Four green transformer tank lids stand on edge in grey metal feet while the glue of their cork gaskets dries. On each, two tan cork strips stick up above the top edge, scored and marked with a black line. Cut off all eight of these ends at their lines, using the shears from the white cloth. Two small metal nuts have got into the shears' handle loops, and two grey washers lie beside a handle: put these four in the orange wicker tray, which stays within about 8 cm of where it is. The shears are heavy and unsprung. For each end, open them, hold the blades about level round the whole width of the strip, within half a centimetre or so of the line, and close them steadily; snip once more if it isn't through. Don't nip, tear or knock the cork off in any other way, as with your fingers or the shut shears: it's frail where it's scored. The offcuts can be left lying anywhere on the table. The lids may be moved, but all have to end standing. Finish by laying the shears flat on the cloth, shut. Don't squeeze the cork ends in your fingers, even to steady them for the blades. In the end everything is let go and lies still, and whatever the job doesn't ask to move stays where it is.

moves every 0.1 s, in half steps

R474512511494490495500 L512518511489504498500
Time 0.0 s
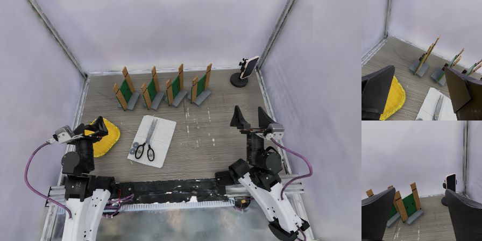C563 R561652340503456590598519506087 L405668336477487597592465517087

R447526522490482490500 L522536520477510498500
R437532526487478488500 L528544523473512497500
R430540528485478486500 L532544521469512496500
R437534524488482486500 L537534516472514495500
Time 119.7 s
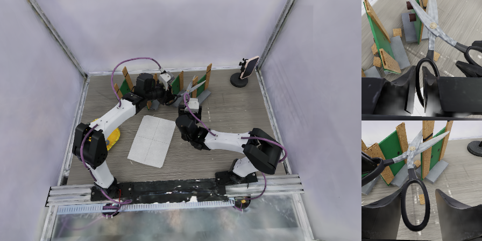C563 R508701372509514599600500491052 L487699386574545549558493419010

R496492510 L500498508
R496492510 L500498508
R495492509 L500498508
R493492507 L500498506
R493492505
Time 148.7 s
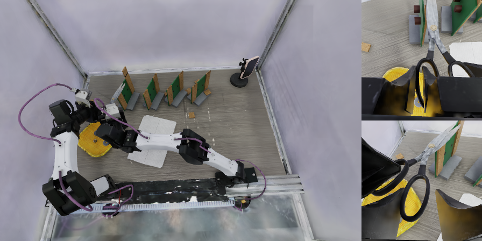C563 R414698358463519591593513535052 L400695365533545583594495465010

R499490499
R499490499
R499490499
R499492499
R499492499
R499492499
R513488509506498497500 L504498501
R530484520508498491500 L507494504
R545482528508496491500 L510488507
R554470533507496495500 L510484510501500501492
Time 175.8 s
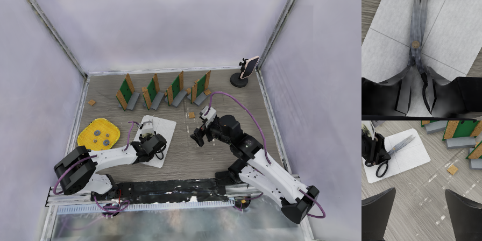C563 R514696339429541557563501578086 L456740339491569572599497516025

L493508493
L493506493
L493506493
L493506493
L493506493
L494506495
L494506495
L494506495
L495506493
L495506493
L494506495
L494506495
L495506493
L495506493
L494506495
L495506493497502503532
L494506495497502503532
L493506493497502503524
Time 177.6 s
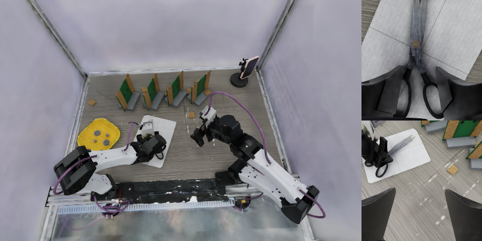C563 R514696339429541557563501578086 L455740338491569571599497516056

L496502496
L506496500
L507494501
L507494501
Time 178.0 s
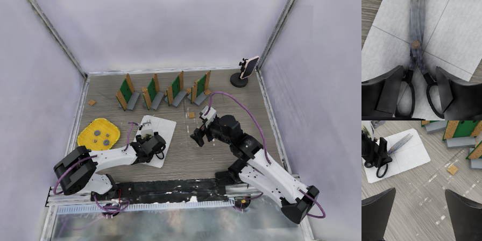C563 R514696339429541557563501578086 L455741338490570571599498516057

L507482501
L507472501
L506454503
L509436508
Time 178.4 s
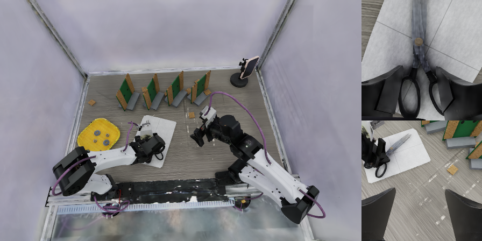C563 R514696339429541557563501578086 L452741335488573568599502515057

L504406520508500494507
L501380531514498491507
L476364541515498490529
L449358546514498491524
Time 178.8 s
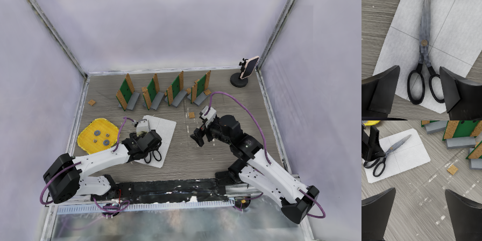C563 R514696339429541557563501578086 L449730336488573567599501516077

L458392540513500495518
L481424529511502497500
L509454522510506498500
L516464523511504497500
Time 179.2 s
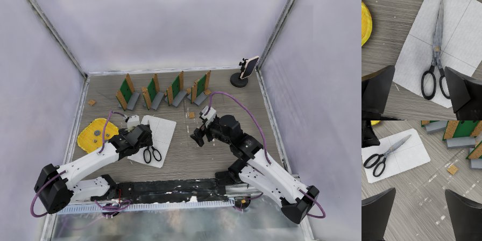C563 R514696339429541557563501578086 L442723337487574566599502517087

L521460530515502492500
L524458533518502492500
L522462532517500491500
L517470526515500492500
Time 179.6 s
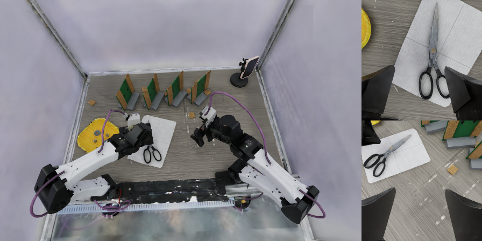C563 R514696339429541557563501578086 L444720339490573568599500515087

L509482519511498497500
L502490510507498498500
L500494506
L499496501
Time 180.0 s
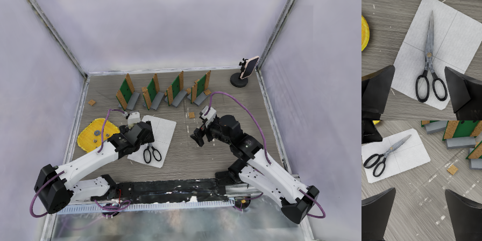C563 R514696339429541557563501578086 L445718341490570571599498516087

hold
hold
hold
hold
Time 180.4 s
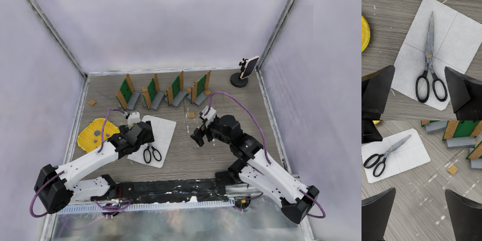C563 R514696339429541557563501578086 L445718341490570571599498516087

hold
hold
hold
hold
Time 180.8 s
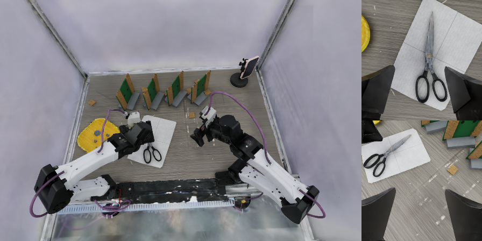C563 R514696339429541557563501578086 L445718341490570571599498516087

hold
hold
hold
hold
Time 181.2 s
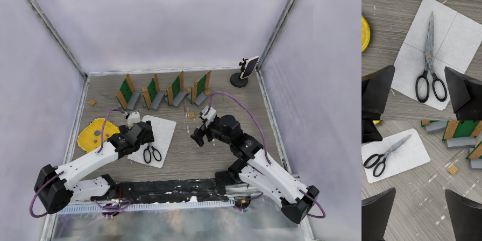C563 R514696339429541557563501578086 L445718341490570571599498516087

hold
hold
hold
hold
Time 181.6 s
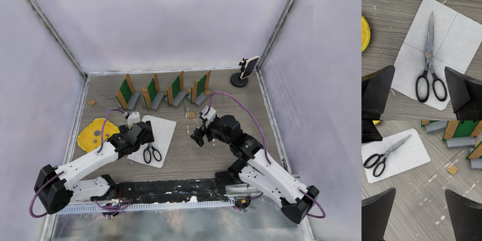C563 R514696339429541557563501578086 L445718341490570571599498516087

done
